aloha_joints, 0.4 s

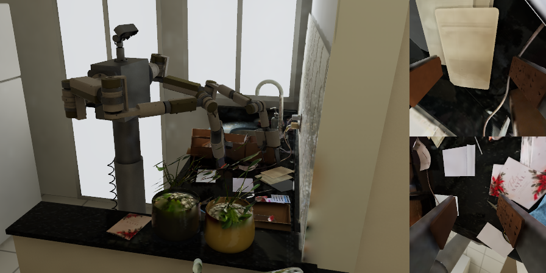R joints 0 61 -77 -75 -71 -150, 583 -166 210, 3 40 -91, 28 -88 -38, 49. L joints 12 85 -36 -79 66 91, 739 225 70, 25 -7 -97, -80 55 -24, 84. Camera 1034 -1614 872, -32 88 -34, 94 34 0
[0.205, 1.482, -0.634, -1.381, 1.151, 1.583, 1.00, 0.000, 1.067, -1.352, -1.310, -1.240, -2.617, 0.58]

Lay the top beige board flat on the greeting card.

[0.212, 1.477, -0.641, -1.377, 1.144, 1.586, 0.53, 0.000, 1.067, -1.352, -1.310, -1.240, -2.617, 0.60]
